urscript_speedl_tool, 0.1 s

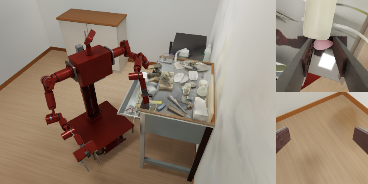R -329 1374 740, 50 66 -56, -75 -1 -67, 94. L 77 1126 1135, 18 98 1, 8 0 -100, 28. Base. Head 47 37. Camera 1142, 0 66 75, 100 0 0

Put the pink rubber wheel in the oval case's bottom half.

speedl(in_tool([0.000, 0.000, 0.000, 0.00, 0.00, 0.00]), a=5) # right
rq_move(0) # right
speedl(in_tool([-0.001, 0.001, -0.147, 0.00, 0.00, 0.00]), a=5) # left
rq_move(241) # left
set_base([0.000, 0.000, 0.00])
set_head([0.00, 0.00])
